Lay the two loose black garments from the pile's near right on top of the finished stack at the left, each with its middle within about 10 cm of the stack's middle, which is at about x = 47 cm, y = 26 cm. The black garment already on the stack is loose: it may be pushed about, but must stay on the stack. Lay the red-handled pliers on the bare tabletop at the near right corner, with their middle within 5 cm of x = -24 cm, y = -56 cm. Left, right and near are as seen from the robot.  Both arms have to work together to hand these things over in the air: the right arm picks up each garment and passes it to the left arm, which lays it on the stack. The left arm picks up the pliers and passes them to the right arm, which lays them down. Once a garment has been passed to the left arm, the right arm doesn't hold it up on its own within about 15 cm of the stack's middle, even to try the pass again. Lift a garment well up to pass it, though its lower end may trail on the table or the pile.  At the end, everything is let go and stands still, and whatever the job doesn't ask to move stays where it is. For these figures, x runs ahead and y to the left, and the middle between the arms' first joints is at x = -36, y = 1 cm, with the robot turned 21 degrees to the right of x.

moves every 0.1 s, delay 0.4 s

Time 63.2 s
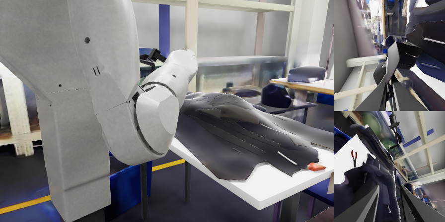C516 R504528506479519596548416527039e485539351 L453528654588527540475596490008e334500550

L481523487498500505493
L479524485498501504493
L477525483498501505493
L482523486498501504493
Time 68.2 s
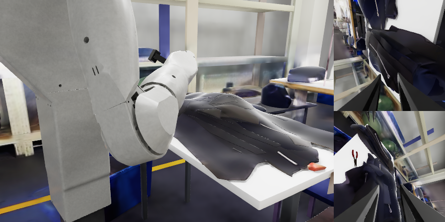C516 R504529506480519596548416527039e485539351 L421554605575559531451581467031e308505509

L526501475489498504505
L525504478487497506505e514510513
L519499489492498503500e512509510
L520500489492498503500
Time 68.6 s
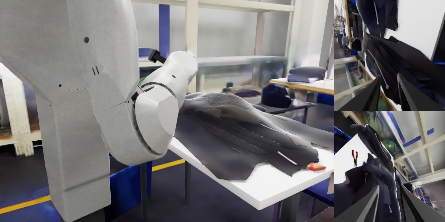C516 R504529506480519596548416527039e485539351 L429556596572564526448575459031e311510509

L521506483488496506500
L517507483490498505500
L519502489491498503507
L522506486488496506507
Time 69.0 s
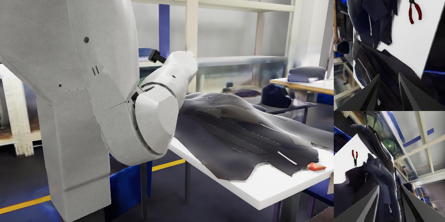C516 R504529506480519596548416527039e485539351 L436557589566573518445564446035e315512513

L519504487491498504500
L519502489492498503505
L520507486488496506505
L518508485489498504500
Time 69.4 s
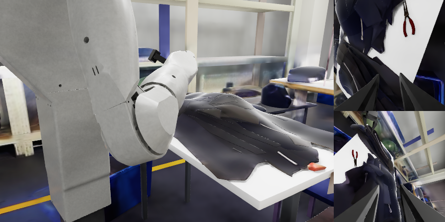C516 R504529506480519596548416527039e485539351 L442563581559580508442549435039e319514517

L521502490491497503500
L522505487489496505500
L519506485490498504500
L520507488490497503507
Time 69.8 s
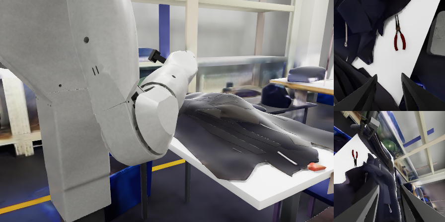C516 R504529506480519596548416527039e485539351 L450568572552585493440530426045e327518523

L519511488488496505507
L516510489490497504500
L514508494495498501500
L509511497498499500500
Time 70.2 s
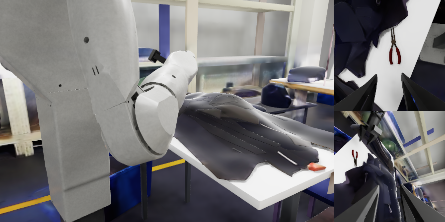C516 R504529506480519596548416527039e485539351 L456570567547587484441517421046e334522526

L507515494497499501500
L507513494
L506510496498499500500
L505506498
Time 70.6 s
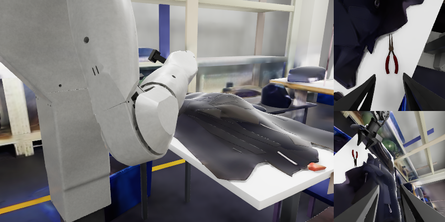C516 R504529506480519596548416527039e485539351 L461576563542587476443505418051e341526527

L505506498
L505506497499499500500
L505506497
L505506497499499500500
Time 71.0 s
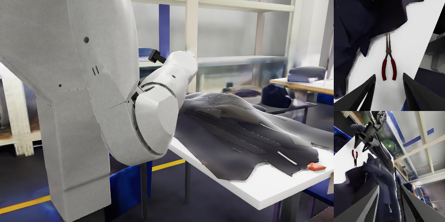C516 R504529506480519596548416527039e485539351 L462580561541587473444502417051e343528526

L504503499
L503501499
L503499500
L502499501
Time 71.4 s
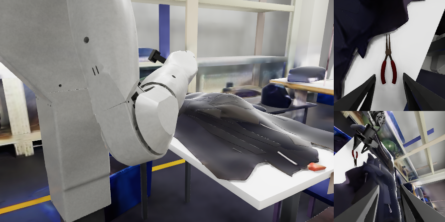C516 R504529506480519596548416527039e485539351 L463583560541587472444500417051e344529525

L502499500
L502499500
L502499500
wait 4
L499506501
L499511502
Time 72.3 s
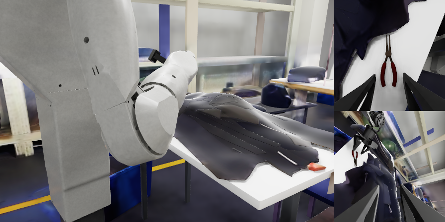C516 R504529506480519596548416527039e485539351 L463584560541587472445500417051e345530525

L498513502500499501500
L499509500
L500507499
L500507499
L500508499
L500508498
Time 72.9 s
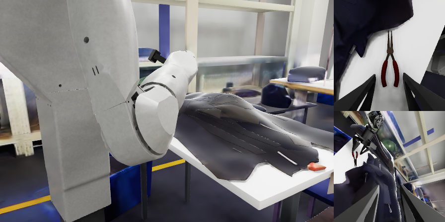C516 R504529506480519596548416527039e485539351 L463587561541587473446500416051e345530524

L500507499
L500504499500500499460
L500503499500500499460
L499502498499500500464
